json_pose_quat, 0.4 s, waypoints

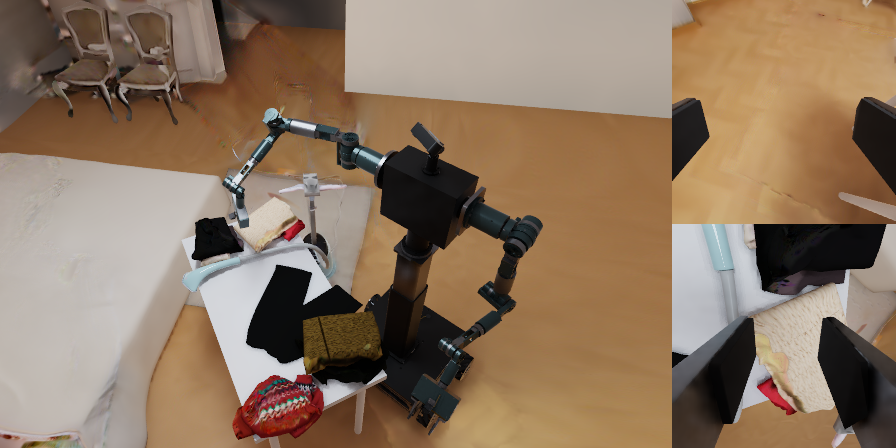R 392 -793 269, -11 -33 -94, -45 -83 34, 34. L 602 415 185, 75 1 -66, 1 -100 0, 80. Base. Head -29 49. Camera 1293 611 1845, -54 -46 -71, -65 76 0
{"right": {"position": [0.392, -0.793, 0.269], "rotation": [0.176, 0.956, -0.236, -0.015], "gripper": 0.034}, "left": {"position": [0.602, 0.415, 0.185], "rotation": [0.004, -0.910, -0.006, -0.414], "gripper": 0.080}, "base": [0.000, 0.000, 0.000], "head": [-0.498, 0.850]}

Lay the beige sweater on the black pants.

{"right": {"position": [0.246, -0.866, 0.250], "rotation": [0.111, 0.911, -0.396, -0.005]}, "head": [-0.497, 0.849]}
